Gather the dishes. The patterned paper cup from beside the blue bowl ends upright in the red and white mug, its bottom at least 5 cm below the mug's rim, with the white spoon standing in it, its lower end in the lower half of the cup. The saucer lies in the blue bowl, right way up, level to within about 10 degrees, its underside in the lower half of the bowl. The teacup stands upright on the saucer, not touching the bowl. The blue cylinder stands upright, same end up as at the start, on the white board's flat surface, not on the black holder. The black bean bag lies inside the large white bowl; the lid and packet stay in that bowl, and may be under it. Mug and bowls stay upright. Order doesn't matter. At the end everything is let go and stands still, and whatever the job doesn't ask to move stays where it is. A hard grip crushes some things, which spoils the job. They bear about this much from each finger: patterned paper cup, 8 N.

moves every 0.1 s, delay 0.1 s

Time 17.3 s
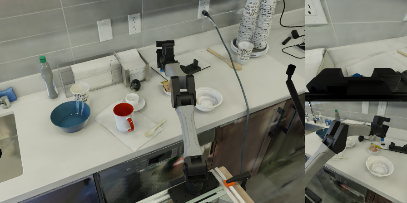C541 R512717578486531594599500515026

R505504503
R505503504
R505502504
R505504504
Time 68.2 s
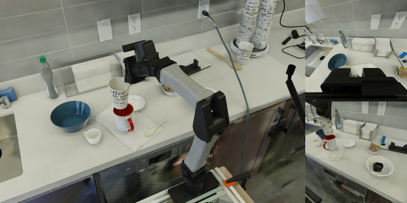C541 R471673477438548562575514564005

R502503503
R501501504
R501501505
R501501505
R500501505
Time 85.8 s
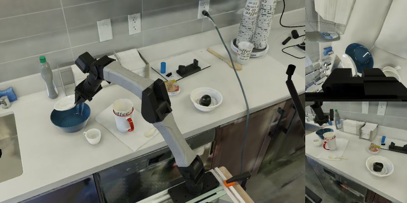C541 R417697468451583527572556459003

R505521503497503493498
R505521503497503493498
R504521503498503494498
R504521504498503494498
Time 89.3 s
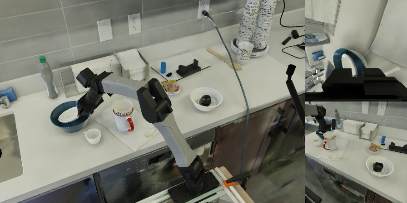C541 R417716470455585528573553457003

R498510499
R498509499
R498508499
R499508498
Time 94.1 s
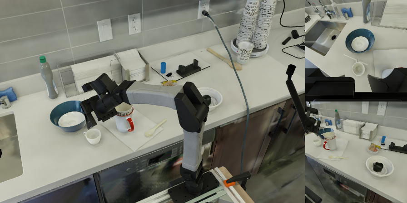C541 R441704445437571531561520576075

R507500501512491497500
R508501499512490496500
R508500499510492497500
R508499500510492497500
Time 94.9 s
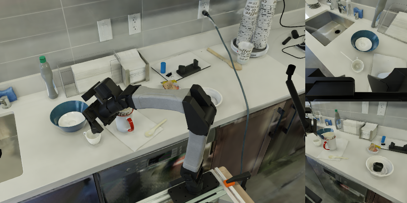C541 R444704442434569530545504589075

R503501504
R503501503
R503500503
R503500503
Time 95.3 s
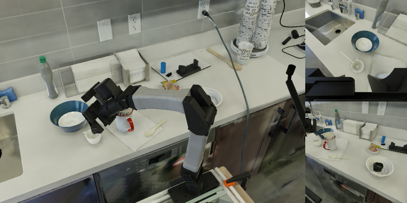C541 R444704442434568531543502590075

R502500503
R502500502
hold
hold
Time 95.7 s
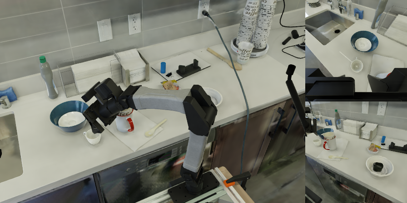C541 R444704443434568532544501590075

hold
hold
R495509503
R490518505
R483528508
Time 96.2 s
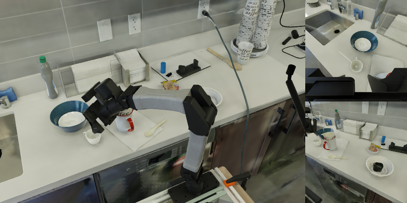C541 R444704443434568532544501590075

R478537510
R482532509
R484529508
R484522508
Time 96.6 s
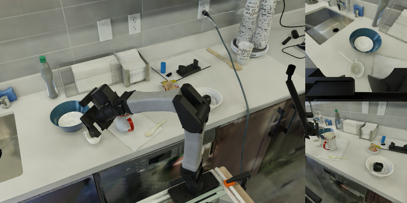C541 R440714445435569532544501590075

R483520508
R485523507
R488522505
R490520505
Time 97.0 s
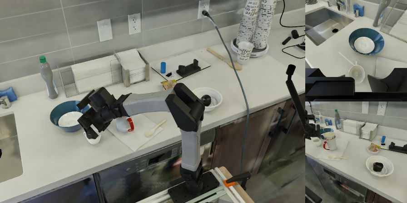C541 R436717447434567532544501590075

R491519504
R493516503
R494517502
R494517502
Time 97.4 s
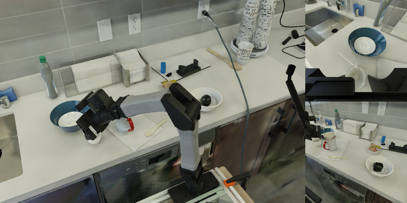C541 R434719448433567533544501590075

R495518502
R495518502498500498500
R496517502498500498500
R497515501
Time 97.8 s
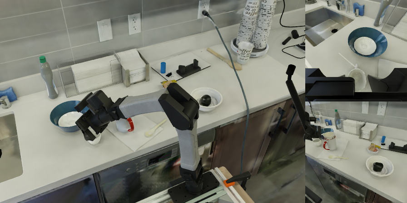C541 R433721449433567533544501590075

R497514500
R498513499
R498513499498500497500
R499513499498500497495
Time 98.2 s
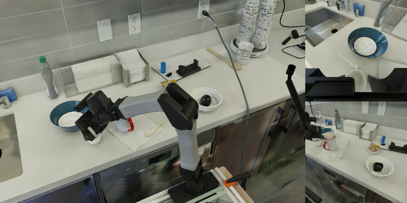C541 R433721449433566533544501590075

R499513500498500497495
R499511500498500498490
R499505500499500499490
R498499499500500500490
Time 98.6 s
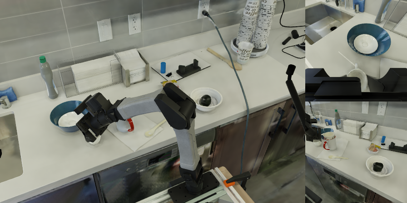C541 R433725449435569532544500590063

R499499499500500500490
R499499500500500500495
R499499501500501500490
R499499500500500500495
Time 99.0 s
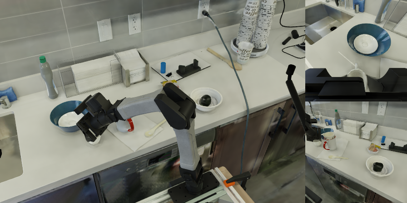C541 R433725449435569532544500590060

R499499500500500500495
R500499501500500500495
R500499501500500500505
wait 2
R500488500
R500477499
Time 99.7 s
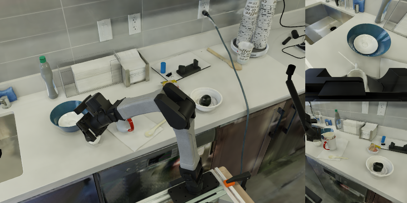C541 R433725449435569532544500590060

R501462493501501504500
R502451487503502508500
R500449490504503509500
R494447495504503510500
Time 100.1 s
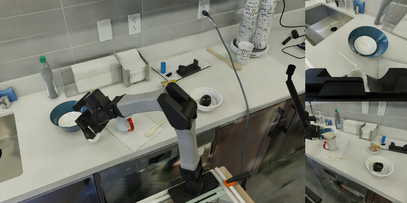C541 R433718447435569532545500589060

R482450515502504506500
R474453531500504502500
R471464538499504499500
R477482538498504496500
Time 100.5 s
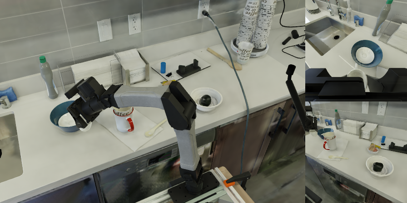C541 R422700454431562537547501588060

R486498530496502492500
R487509525496501492500
R488512522497500494500
R490511519498500496500
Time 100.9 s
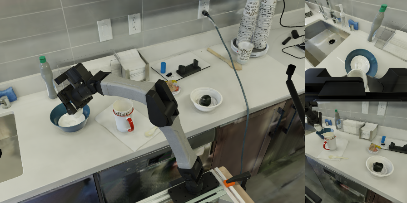C541 R415700464435566538551500586060

R491508517498499497500
R492503513
R493501510
R496501507
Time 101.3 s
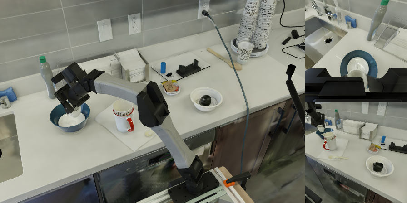C541 R412704469438569537552500585060

R495501507
R495502507501499501500
R494501507
R495501508
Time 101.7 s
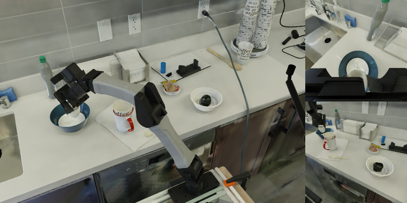C541 R410706471439570537552500586060

R494499509
R496497508
R497495506
R498494505
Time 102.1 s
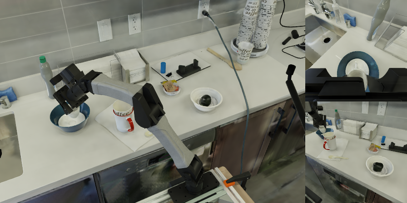C541 R409708472439570537552500585060

R498494504
R499495503
R499496503
R499496503
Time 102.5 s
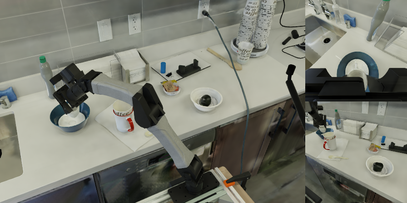C541 R409707473439570537552500585060

R499496502
R498496501
R498496500
R498496500
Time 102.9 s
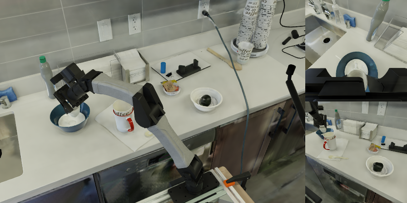C541 R409707473439570537551500586060

R498496500
R498496500
R499497500
R499497500
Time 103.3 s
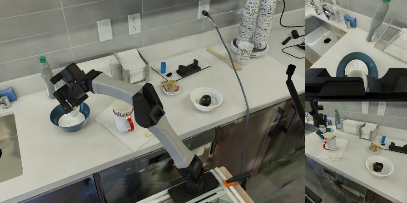C541 R409707473438569537551500586060

R500498500
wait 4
R497508502
R495518504
R492527505
R492537505
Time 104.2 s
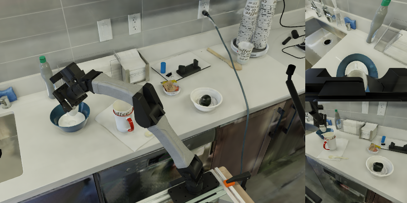C541 R408707474436567538551500586060

R493541505498500497500
R495536504497500497500
R497534503497500497500
R498530502498501497500
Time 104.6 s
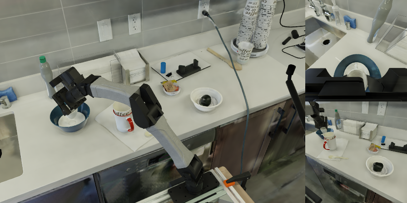C541 R405713475436567538551500586060

R498528503498501497500
R498529503498501497500
R499531502498501496500
R500530502498501497500
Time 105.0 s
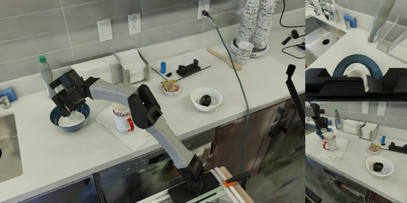C541 R404715476436567538551500586060

R501527502498501497500
R501526501498501497500
R501525501498501496500
R502524501497501496500
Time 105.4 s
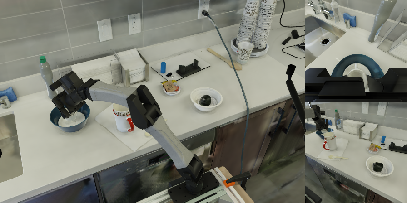C541 R403717476435566538551500586060

R503525500497501496500
R503522500497501496500
R503519500498501497500
R503519500498501497516
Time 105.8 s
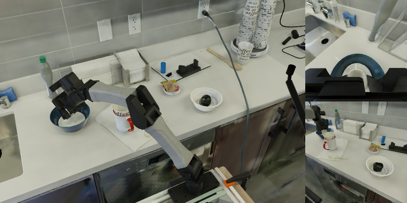C541 R403719476436567538551500586060

R503519500498501497516
R503518500498501497512
R504518499497501496500
R505516499498501496500
